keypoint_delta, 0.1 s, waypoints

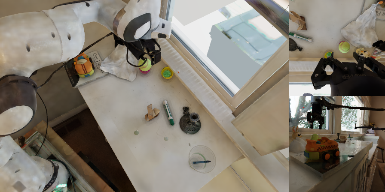R 23 689 548, 4 100 5, -59 -2 81, 82. Camera 811, 1 89 46, 100 -1 0

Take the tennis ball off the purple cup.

R497505518482499490494501487
